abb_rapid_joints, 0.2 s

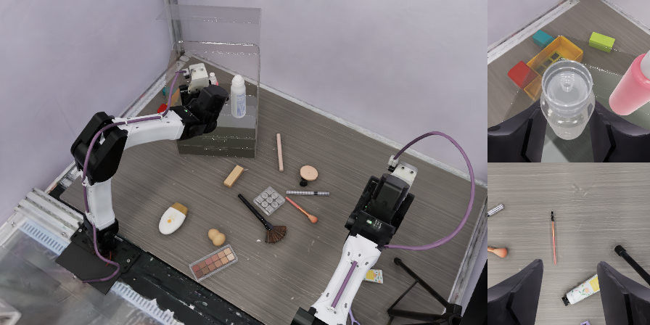R joints -1 76 71 -35 0 0, 372 -309 227, 77 -1 -64, -1 -100 1, 51. L joints -17 103 72 -4 -60 -30, 469 303 172, 65 70 -29, 73 -68 -2, 37. Camera -231 -288 1215, 47 28 -84, 51 -86 0
T_ROB_R: MoveAbsJ [-1.5,76.1,71.2,-35.1,0.1,-0.2], vmax, fine, tool0;
T_ROB_R: g_MoveTo 51.0;
T_ROB_L: MoveAbsJ [-17.5,103.4,72.4,-3.8,-59.7,-30.0], vmax, fine, tool0;
T_ROB_L: g_MoveTo 36.9;

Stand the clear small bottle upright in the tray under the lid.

T_ROB_R: g_MoveTo 51.6;
T_ROB_L: MoveAbsJ [-17.1,103.5,72.2,-2.5,-59.8,-29.4], vmax, fine, tool0;
T_ROB_L: g_MoveTo 17.7;
